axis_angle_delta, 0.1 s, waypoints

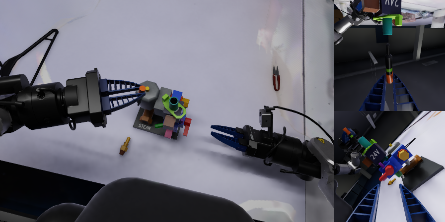R 345 -115 125, 8 100 4, 70 -3 -71, 39. L 329 90 338, 42 -90 -7, 90 43 -2, 12. Camera 127 -17 776, 36 8 -93, 22 -98 0

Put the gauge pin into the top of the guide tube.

right position: 0.0 0.0 0.0; gripper: 4.0
left position: 0.9 -2.6 0.9; rotation: -0.71 -0.25 -0.66 0.5; gripper: 0.0
